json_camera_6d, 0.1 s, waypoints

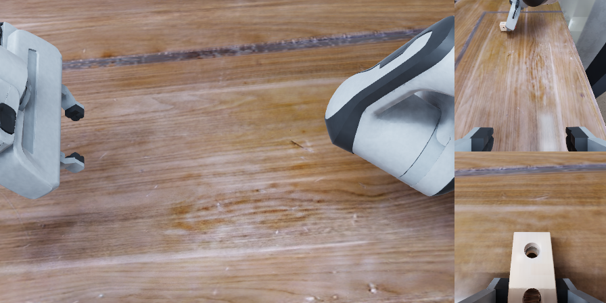R 271 -52 1074, -6 12 99, 100 -6 6, 30. L -183 -19 858, 57 40 72, 11 83 -55, 61. Camera 893, 0 -56 -83
{"right": {"position": [0.271, -0.052, 1.074], "rotation": [-0.065, -0.991, 0.117, 0.996, -0.058, 0.065], "gripper": 0.030}, "left": {"position": [-0.183, -0.019, 0.858], "rotation": [0.814, -0.393, -0.428, 0.110, 0.828, -0.550], "gripper": 0.061}}

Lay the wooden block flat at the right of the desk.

{"right": {"position": [0.269, -0.045, 1.081], "rotation": [-0.097, -0.993, 0.068, 0.994, -0.093, 0.061], "gripper": 0.000}, "left": {"position": [-0.183, -0.019, 0.857], "rotation": [0.813, -0.394, -0.429, 0.107, 0.825, -0.555], "gripper": 0.060}}
